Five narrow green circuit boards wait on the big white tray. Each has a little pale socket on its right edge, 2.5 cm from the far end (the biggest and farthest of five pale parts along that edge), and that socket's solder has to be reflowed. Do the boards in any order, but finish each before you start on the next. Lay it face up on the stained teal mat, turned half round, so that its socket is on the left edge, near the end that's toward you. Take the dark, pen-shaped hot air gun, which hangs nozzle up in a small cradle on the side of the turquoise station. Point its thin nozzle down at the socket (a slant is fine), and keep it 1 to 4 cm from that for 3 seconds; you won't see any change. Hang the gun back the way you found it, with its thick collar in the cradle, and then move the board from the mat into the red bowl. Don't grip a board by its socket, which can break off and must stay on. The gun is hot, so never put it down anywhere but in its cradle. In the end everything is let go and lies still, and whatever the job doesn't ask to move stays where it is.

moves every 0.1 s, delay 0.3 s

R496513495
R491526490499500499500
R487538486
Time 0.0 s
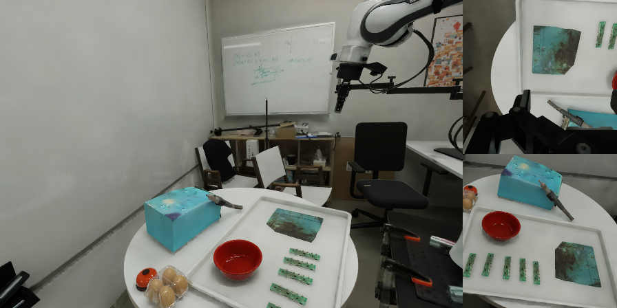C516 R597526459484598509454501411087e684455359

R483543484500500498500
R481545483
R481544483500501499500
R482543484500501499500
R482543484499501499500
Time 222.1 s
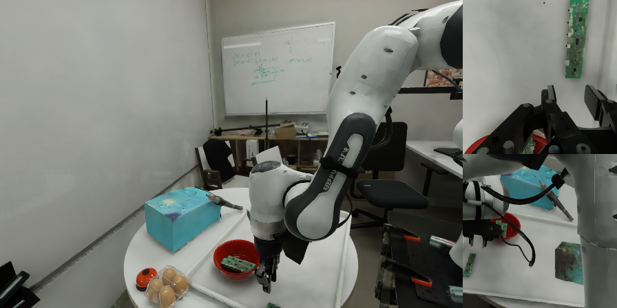C516 R521631373502600500449501414038e597481364

R513500488
R511499490500502502500
R510499491500502502500
R508498492500502503500
R508498492500502503500
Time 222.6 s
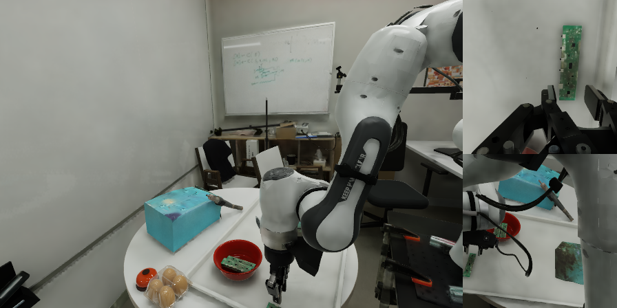C516 R526633367502600500450501414038e598480361

R508498492500502503500
R508498492500502502500
R506498495500502502500
R504497497500503503500
R502496499500503503500
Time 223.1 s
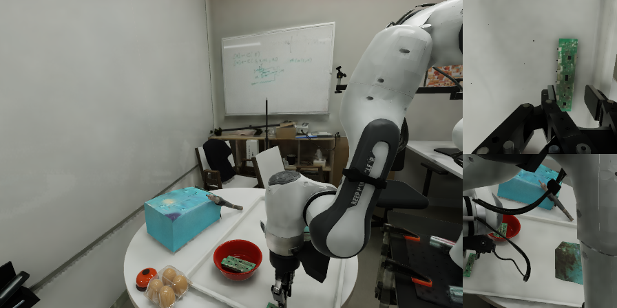C516 R529635364502600500450501413038e599479360

R502496500500503503500
R502496500500502503500
R502496500500502503500
R502496500
R502497500
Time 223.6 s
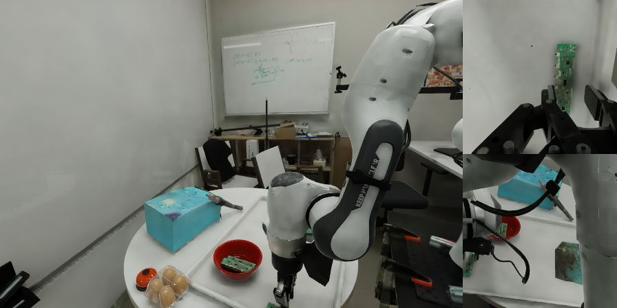C516 R530635363502600500449501414038e599479359

R501498502
R500499503
R499500503
R499501502
hold
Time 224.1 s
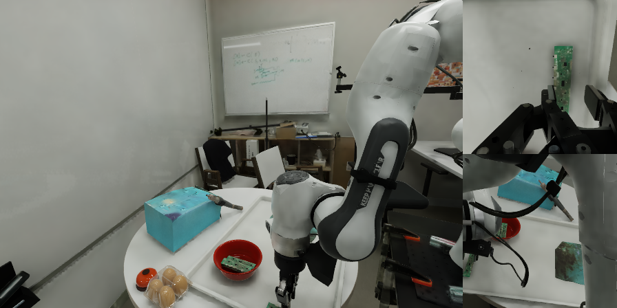C516 R530634363500600500448500415038e600478359

hold
hold
hold
hold
hold
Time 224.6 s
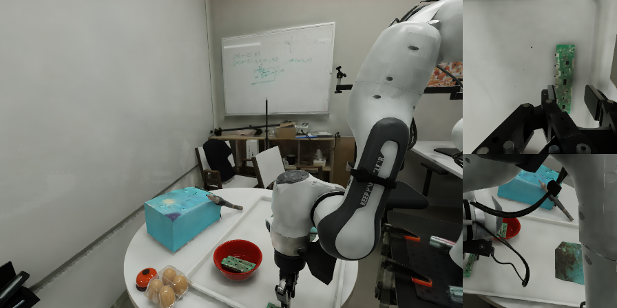C516 R530634363500600500448500415038e600478359

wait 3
R499510500
R499517500
R499519500
R498522500
R496521498
R494520497
R493518497
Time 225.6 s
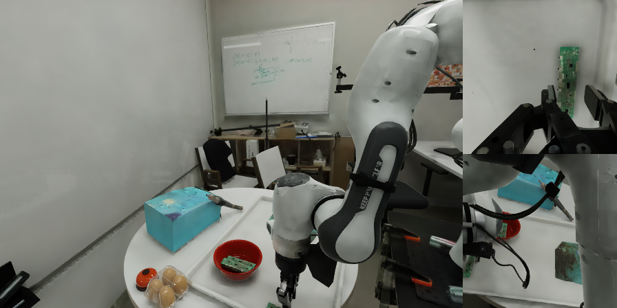C516 R531636364500600501448501414038e599479358

R493517497
R493516497
R494515497
R494513497
R494512497
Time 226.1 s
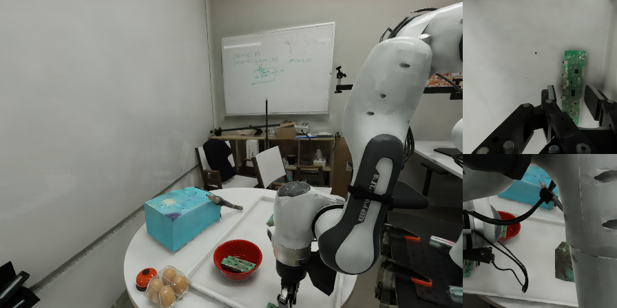C516 R532641364500600501448501414038e597483358

R494509497
R494508497
R494506497
R494506497
R495506497
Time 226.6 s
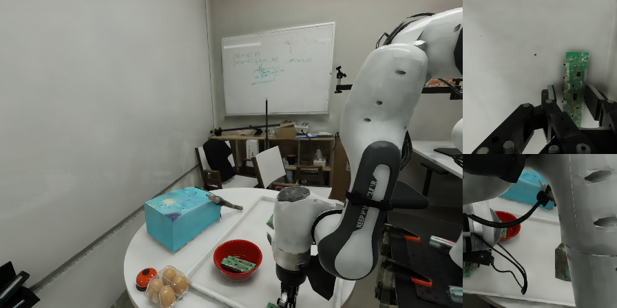C516 R532644364500600502448502414038e595485358

R495506497
R496505498
R497504499
R498502499
hold
hold
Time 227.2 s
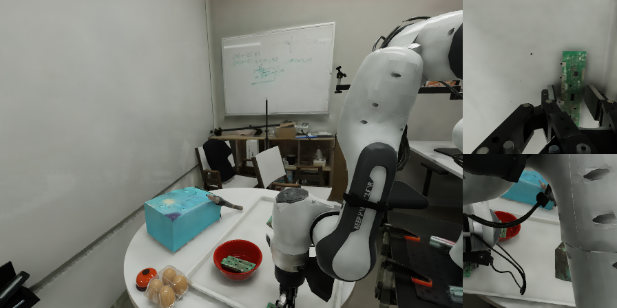C516 R531645364500600500448500414038e594486359

hold
hold
hold
R501499500500500499462
R501499500500500499462
R501498500500500499465
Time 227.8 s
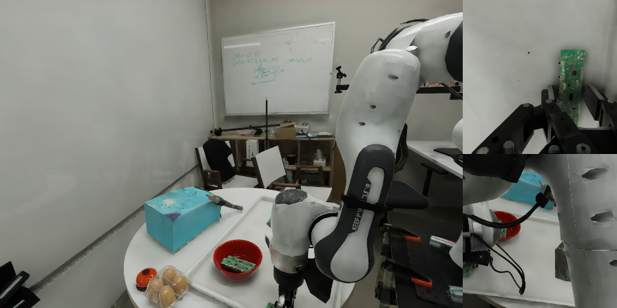C516 R530645363500600500448500414038e594487359

R501498500500500499475
R501497500500500499475
R501496500500500499475
R501486500
R502477501
R502468501
R504461501
R506468502500524499490
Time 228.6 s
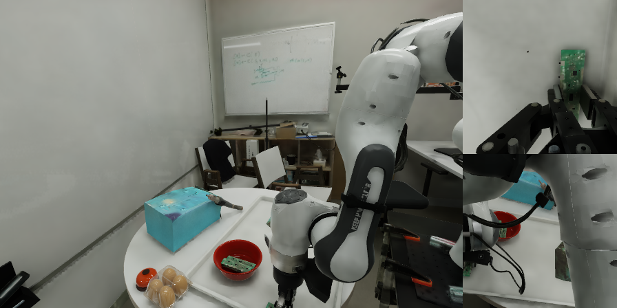C516 R530645363500600500448500414025e594486359

R510477502501548499490
R512486501501566498490
R512492499500574498490
R515495512500562498490
R518496527501549499490
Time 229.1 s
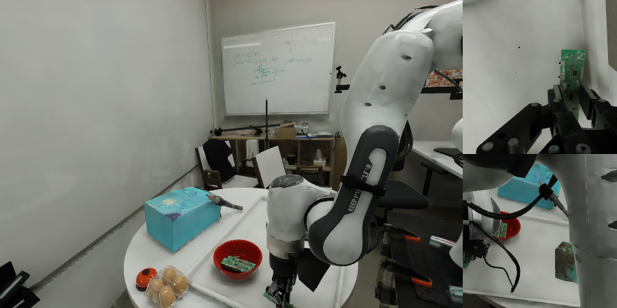C516 R528636364499600499427498432025e598481358

R521497542501539498490
R523497548501534498490
R523496548500532499490
R522496545499531499490
R522495544499531500490
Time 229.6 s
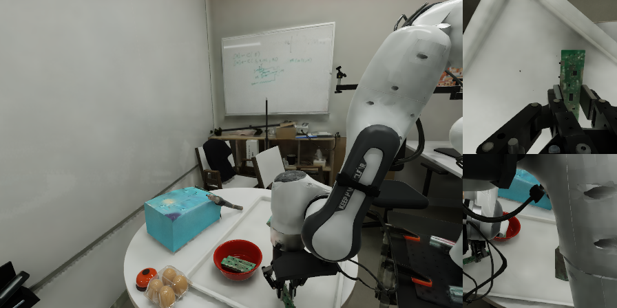C516 R531636371499600500400499494025e599481353

R521494544500531500490
R522494543500530500490
R521494542500530500490
R521494542499530500490
R521494542499531500490
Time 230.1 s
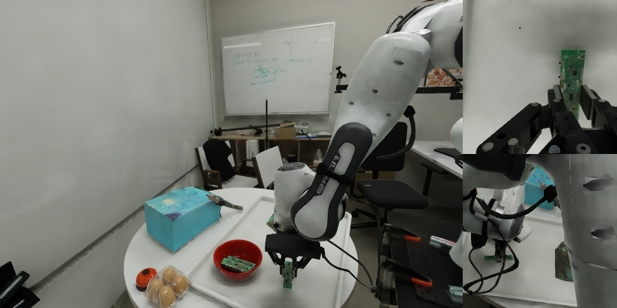C516 R538637390500600500405500531025e598480358

R521494543499531500490
R521495542499531500490
R521496541499530500490
R521497541499530500490
R521498541499531499490
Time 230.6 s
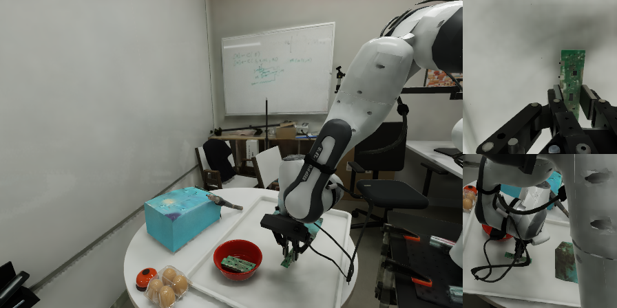C516 R544636409499600501425499566025e598480365

R521499542499531499490
R519501543499531499490
R517502544499530499490
R515502545499530499490
R514502545499530500490
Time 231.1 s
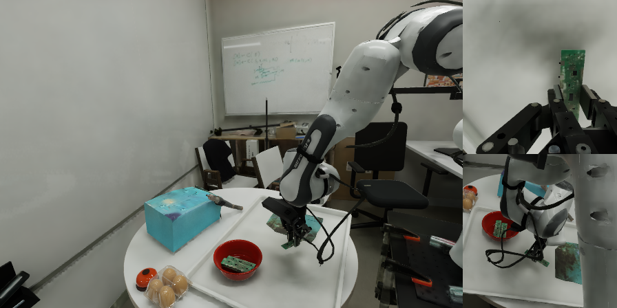C516 R551635424499600501451499587025e598480370

R514502546499531500490
R514503546499531500490
R514503546499531499490
R513503546499531499490
R513503546500530499490
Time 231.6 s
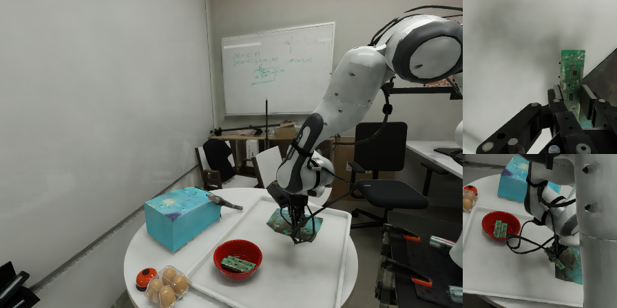C516 R558635440499600500486500599025e596483376

R513503547500530500490
R512505545500529500490
R511506541499527500490
R509506534499522499490
R506511526499517499490
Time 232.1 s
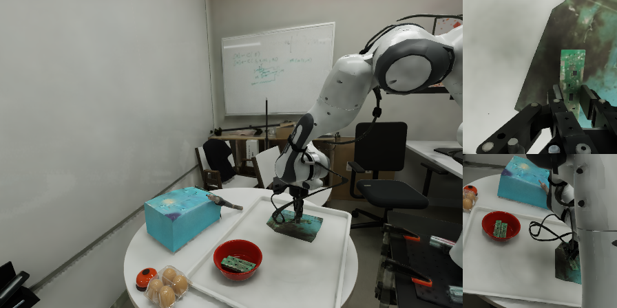C516 R564635457499600500522500598025e594486382

R503514519500513499490
R502516514500511499490
R501516510500509500490
R500515507500506500490
R499513505499505500490
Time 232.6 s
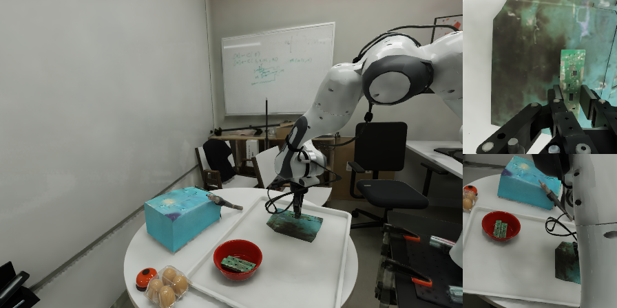C516 R568637467500600500543500590025e592491388

R498512504499504500490
R497512504499503501490
R497512503500503501490
R498509503
R499506503
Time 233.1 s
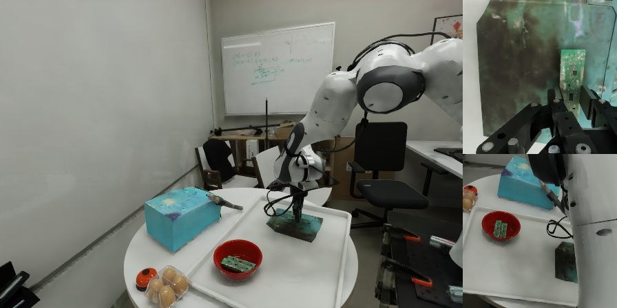C516 R568642469501600500547500588025e590495389

R499503504
R498502505
R498501505
R499502505
R499502504
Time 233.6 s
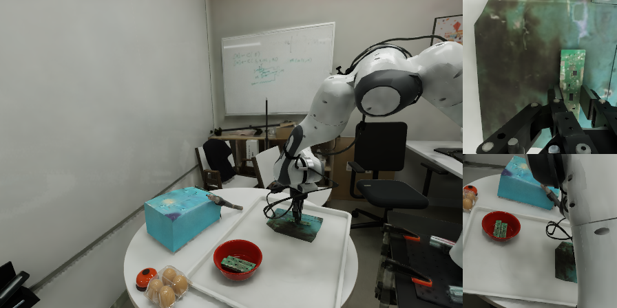C516 R568644468500600499547500588025e589497390

R500502503
hold
hold
hold
hold
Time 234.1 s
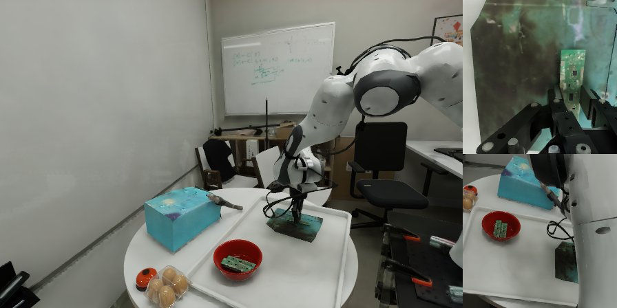C516 R568644470500600500548500587025e590497391

hold
hold
R500499500500500500535
R500499500500500500535
R500499500500500500535
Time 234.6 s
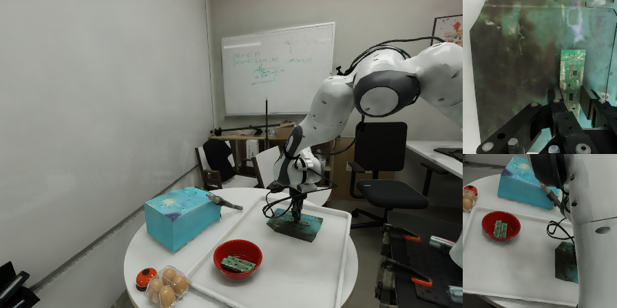C516 R568645470500600500549500587025e590498391

R500499499500500500526
R500497499500500500516
R501495499500500500506
R501485499
R501474499
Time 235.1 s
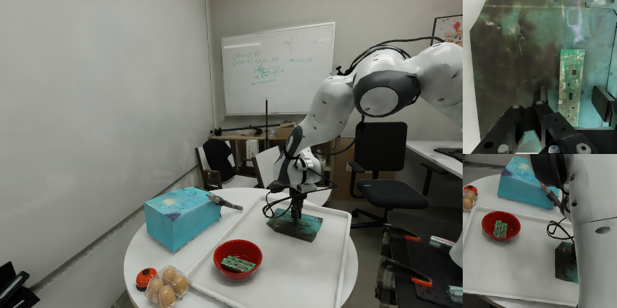C516 R568645470499600500549500587057e590497391

R500465499
R501458495
R504466490497475499500
R507476487496452498500
R509485486496434498500
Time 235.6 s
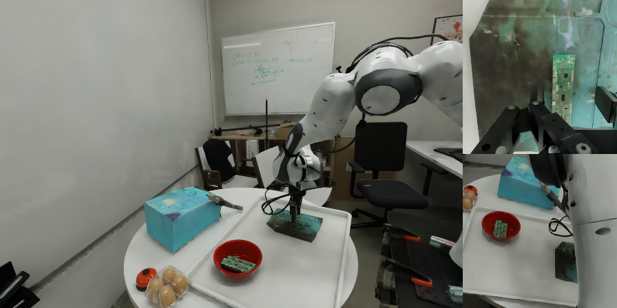C516 R566639473499600503549498587059e591495390

R509491488496425499500
R508492490497421500500
R507492492497420500500
R506490491497419500500
R505490491498418500500
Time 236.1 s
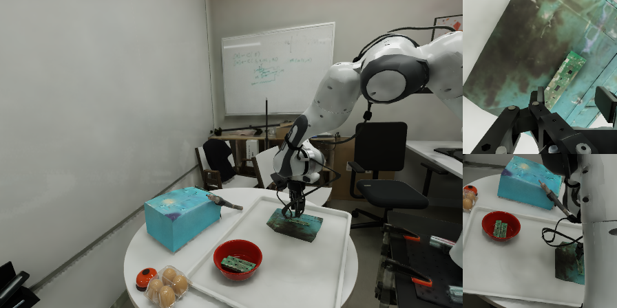C516 R566635472501600502487498599059e594490391

R505490491498418500500
R506491490498418500500
R507491491498418500500
R508491491498418500500
R508492491499418500500
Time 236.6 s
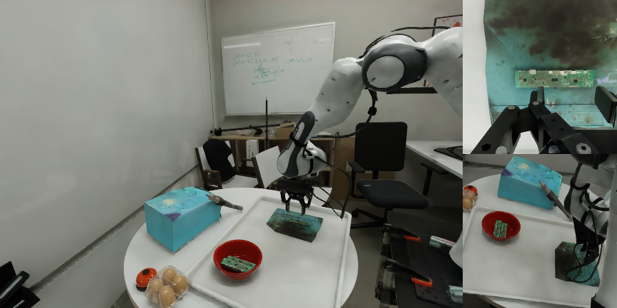C516 R566635472500600501408500540059e600486400

R508492491499417499500
R508492491499417499500
R508493491499417499500
R494490496501436502500
R481487501503454505500
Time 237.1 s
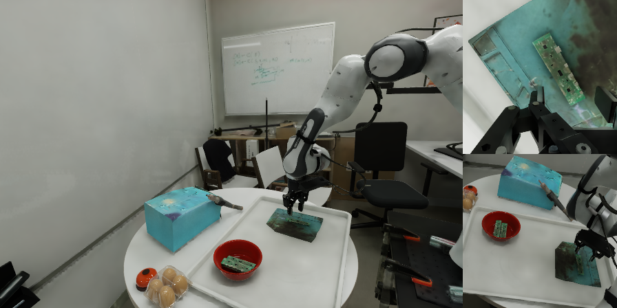C516 R565635472500600501419500441059e607484408

R480487501502471505500
R472486503503476505500
R467487507503477506500
R469488508503479505500
R467490510504479506500
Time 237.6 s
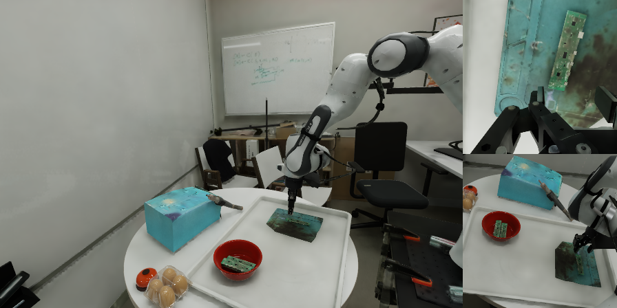C516 R559633472494600502472500404059e613482413

R465492512504479506500
R468496511504480505500
R465498512504480506500
R462499513504479506500
R466500512504480506500
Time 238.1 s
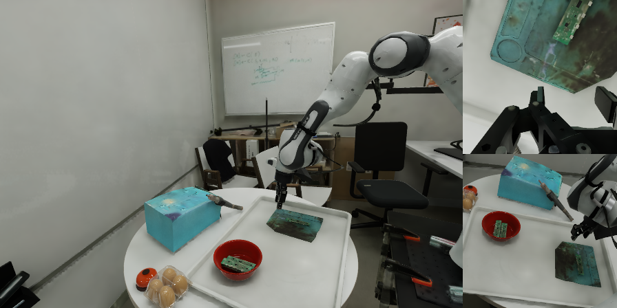C516 R545626475483599504494503400059e615483415

R463500513504480506500
R461500513504479507500
R464500512504480506500
R461500512504479506494
R459500512505478506494
